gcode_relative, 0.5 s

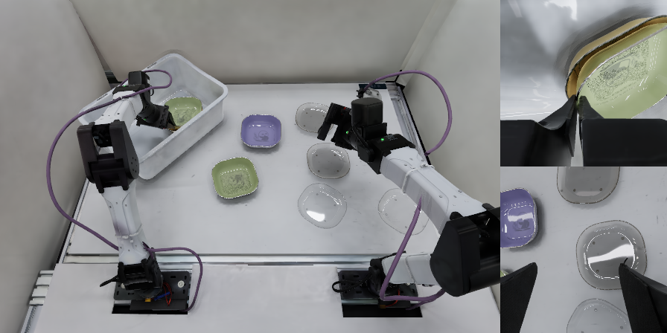R 384 -211 182, 80 6 -59, -14 -95 -29, 83. L 524 318 60, 37 -2 -93, 90 -23 36, 4. Camera -124 22 856, 51 2 -86, 0 -100 -2

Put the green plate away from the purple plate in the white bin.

T2 G91 G1 X0.1 Y-0.2 Z-2.0 A0.1 B0.1 C0.0 S22.8
